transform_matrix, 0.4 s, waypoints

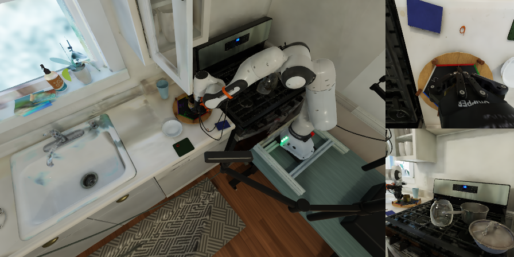R 425 -470 51, 0 0 -100, 100 0 0, 1. Camera 867 132 1056, -28 -44 -85, -84 54 0
matrix: -0.005 1.000 -0.002 0.425 1.000 0.005 0.003 -0.470 0.003 -0.002 -1.000 0.051; gripper: 0.001

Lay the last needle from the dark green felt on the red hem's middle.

matrix: -0.008 1.000 -0.002 0.419 1.000 0.008 -0.001 -0.480 -0.001 -0.002 -1.000 0.042; gripper: 0.000
